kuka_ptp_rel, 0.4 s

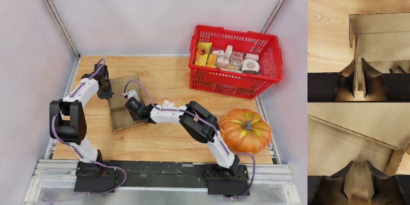R joints 61 129 88 -7 18 19, 303 146 20, 58 40 -71, 57 -82 0, 27. L joints -3 97 69 -38 -6 -16, 364 291 93, 41 7 -91, 24 -97 3, 10. Camera -164 17 952, 50 3 -87, 3 -100 -2

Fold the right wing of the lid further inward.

L: PTP_REL {A1 -0.14, A2 0.21, A3 0.11, A4 -0.02, A5 -0.41, A6 -0.14}
L: GRIP(8.6)
